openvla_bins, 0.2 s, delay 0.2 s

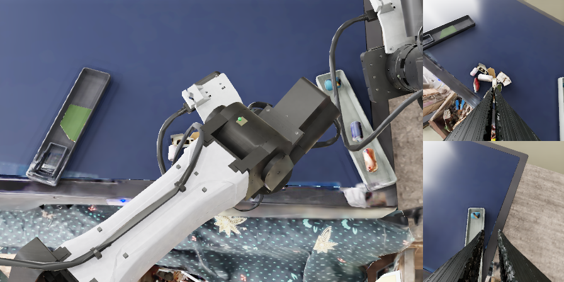R 233 -99 911, -14 -9 99, 96 -26 11, 24. L 10 -1 879, -26 -16 95, 85 -51 15, 5. Camera 940, -5 -50 -87

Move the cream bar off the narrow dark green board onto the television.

128 128 128 128 128 128 65 138 133 134 129 136 153 0
